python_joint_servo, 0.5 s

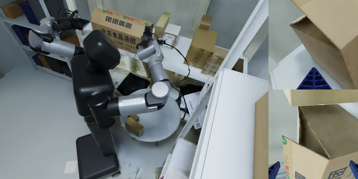R joints -104 -42 55 -100 -72 34 34, 411 227 708, 40 88 -26, -15 -22 -96, 103. L joints 108 32 68 -107 28 -51 43, 75 619 701, 94 32 -12, 21 -83 -52, 0. Camera 17 -617 1228, 22 61 -76, 94 -34 0
right.servo_j([-1.808, -0.733, 0.962, -1.750, -1.259, 0.598, 0.599])
right.gripper.move(0.103)
left.servo_j([1.889, 0.552, 1.178, -1.862, 0.496, -0.895, 0.742])
left.gripper.move(0.000)

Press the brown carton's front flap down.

right.servo_j([-2.061, -0.484, 0.837, -1.383, -1.359, 0.751, 0.496])
left.servo_j([1.888, 0.552, 1.180, -1.864, 0.498, -0.893, 0.745])
